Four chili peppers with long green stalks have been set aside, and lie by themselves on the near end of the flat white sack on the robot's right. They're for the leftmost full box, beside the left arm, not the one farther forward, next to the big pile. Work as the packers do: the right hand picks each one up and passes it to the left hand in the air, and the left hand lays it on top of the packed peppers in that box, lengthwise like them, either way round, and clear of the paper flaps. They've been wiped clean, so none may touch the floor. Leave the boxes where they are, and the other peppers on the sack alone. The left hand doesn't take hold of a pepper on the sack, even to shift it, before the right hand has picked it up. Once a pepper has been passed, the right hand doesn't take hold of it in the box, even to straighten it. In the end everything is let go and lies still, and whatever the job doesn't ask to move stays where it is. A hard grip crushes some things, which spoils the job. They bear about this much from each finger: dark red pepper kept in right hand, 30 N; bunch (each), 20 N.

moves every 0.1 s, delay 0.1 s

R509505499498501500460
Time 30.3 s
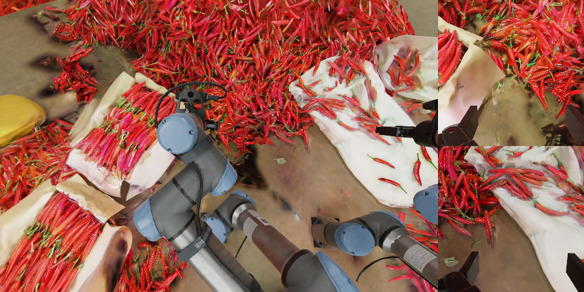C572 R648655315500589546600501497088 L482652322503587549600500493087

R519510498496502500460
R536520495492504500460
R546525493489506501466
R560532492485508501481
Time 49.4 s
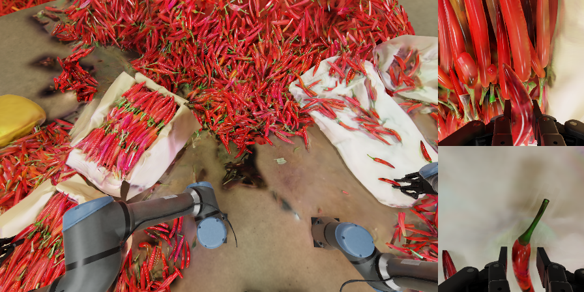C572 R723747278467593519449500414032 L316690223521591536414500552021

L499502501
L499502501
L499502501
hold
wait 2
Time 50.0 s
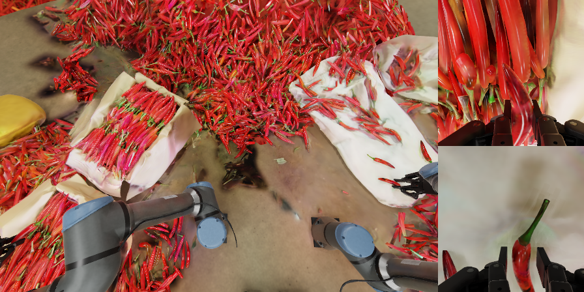C572 R723747278467593519449500414032 L316691224521591536414500552021

hold
R501500500500499500485 L500505500
R501500500500499500485 L500509500
R500499500500499500485 L501514501
L501513501
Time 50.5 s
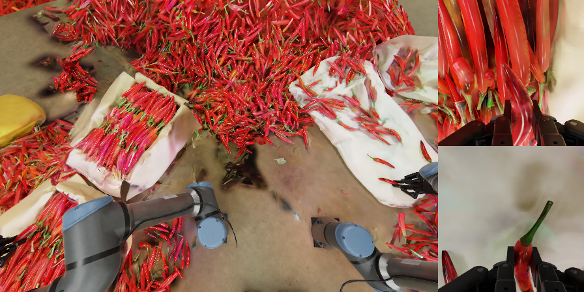C572 R723747278467592519450500413018 L316693224522591536414500552021

L501511501
L500508500
L501505500
L501503500
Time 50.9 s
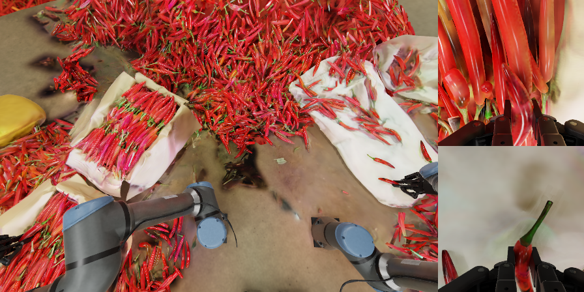C572 R723747278467592519450500413017 L316698224522591536414500552021

hold
L500500500
hold
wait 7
R500496500 L500499500500500500514
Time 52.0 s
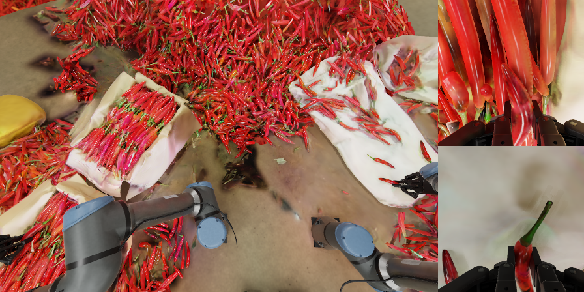C572 R723747278467593519450500413017 L316699224522591536414500552021

R499491501 L500499500500500500514
R497483501 L500499500500500500514
R495477501
R494471501 L500495500
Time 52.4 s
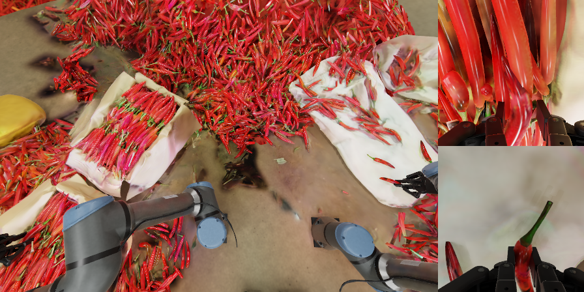C572 R722743278467593518450500413017 L316698224522591536414500552035

R494467501 L500491500
R495469501 L500483500
R495473501 L501478501
R496481501 L502473503
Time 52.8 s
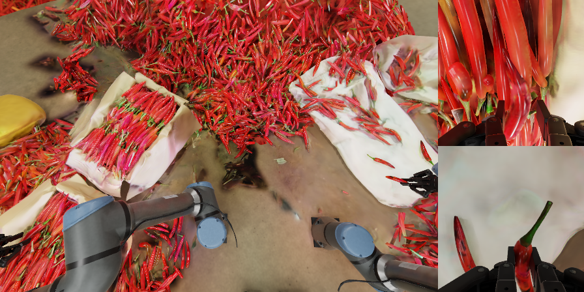C572 R720731278467593518450500413017 L316694224521591536414500552035

R497486501 L503472506
R499494500 L504474508
R499498500 L505478509
R500500500 L505485508
